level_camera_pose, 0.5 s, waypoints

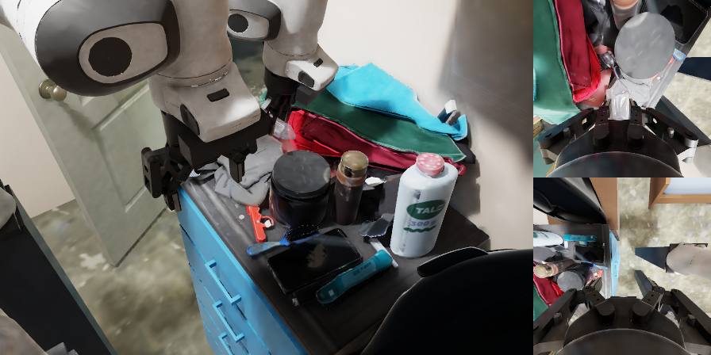R -79 438 385, 0 100 -2, -82 -1 -57, 85. L 19 578 694, -12 99 12, -59 3 -81, 33. Camera 744, 0 73 68, 100 0 0
R480609346500600498418499443085 L505644423488599512441503419033

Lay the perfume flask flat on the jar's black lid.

L512643410497600505407499462000
